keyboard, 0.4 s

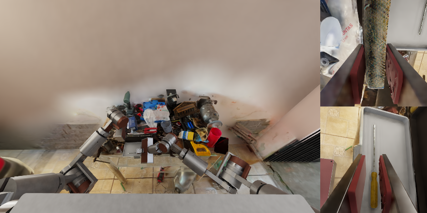R -158 790 359, -59 77 25, -4 -34 94, 12. L -270 740 469, -1 99 16, 5 16 -99, 17. Base. Camera 881, 0 68 73, 100 1 0

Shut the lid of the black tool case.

R> d4 r18 s7 i1 z17 L> x14
